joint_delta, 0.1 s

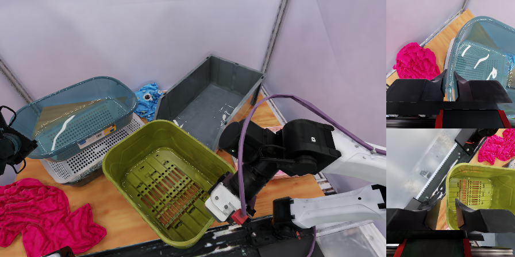R joints 65 53 62 -66 -32 -56, 28 -94 227, -29 65 -70, 79 57 21, 40. L joints 11 66 60 -33 -16 -30, 320 398 219, 67 42 -62, 66 -72 23, 17. Camera -121 -3 717, 63 -14 -76, -21 -98 0

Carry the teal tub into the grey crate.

R508504515473519503501 L508505562438523493483
